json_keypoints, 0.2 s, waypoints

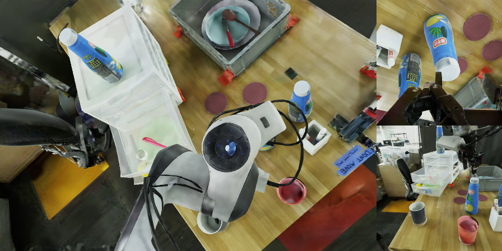R 664 -101 270, 33 4 -94, 23 97 12, 52. Camera 467 -203 979, 26 35 -90, 11 -94 -33
{"arm": {"points": [624.5, -105.4, 383.2, 656.2, -135.6, 265.8, 672.7, -65.7, 274.6]}}

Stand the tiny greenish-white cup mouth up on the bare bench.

{"arm": {"points": [614.0, -17.2, 398.0, 632.9, -43.7, 277.0, 648.6, 26.3, 285.6]}}
